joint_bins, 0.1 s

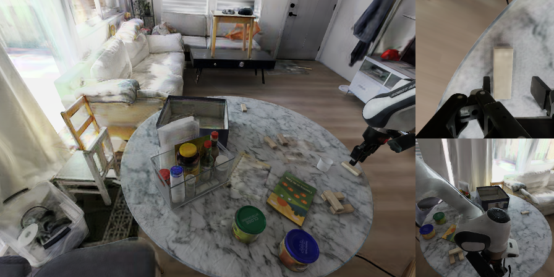R joints -31 29 -13 -115 13 144 -39, 434 -418 54, -1 1 -100, 24 97 0, 52. Camera 380 449 609, 58 -51 -63, -62 -78 6

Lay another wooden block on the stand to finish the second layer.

127 131 129 129 128 131 128 151
